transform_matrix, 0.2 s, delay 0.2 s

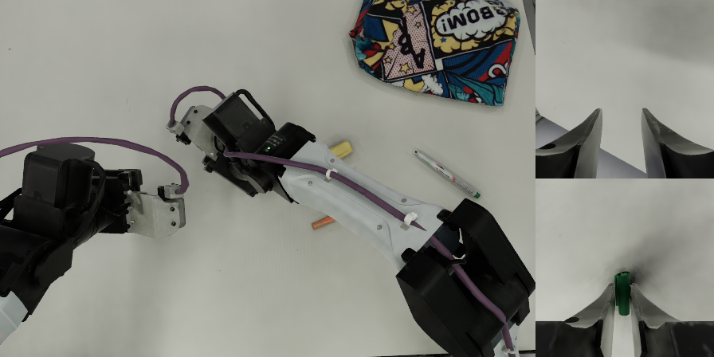R 354 37 18, 24 38 -89, 84 -54 0, 13. L 319 236 118, 49 -18 -85, -86 2 -51, 33. Camera 143 0 758, 27 -1 -96, -4 -100 -1
right matrix: 0.482 0.843 0.240 0.354 0.754 -0.539 0.376 0.037 0.447 0.000 -0.895 0.018; gripper: 0.013
left matrix: -0.110 -0.863 0.493 0.319 -0.983 0.020 -0.185 0.236 0.149 -0.505 -0.850 0.118; gripper: 0.033

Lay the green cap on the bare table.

right matrix: 0.431 0.868 0.245 0.355 0.756 -0.496 0.428 0.053 0.493 0.001 -0.870 0.015; gripper: 0.000
left matrix: -0.224 -0.855 0.469 0.318 -0.972 0.159 -0.175 0.242 0.075 -0.495 -0.866 0.112; gripper: 0.035
